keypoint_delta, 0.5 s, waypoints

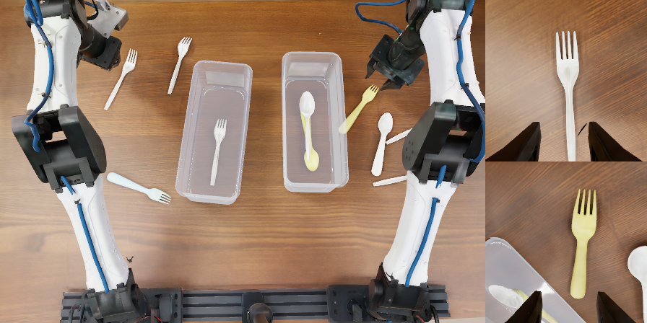R 299 807 451, -19 98 -1, 79 14 -60, 37. L -299 812 508, 8 96 27, 92 3 -40, 34. Camera 908, 0 95 31, 100 0 0

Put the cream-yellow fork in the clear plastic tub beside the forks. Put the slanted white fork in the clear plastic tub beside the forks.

R490562508503505461510489454 L501552501506502486496506486
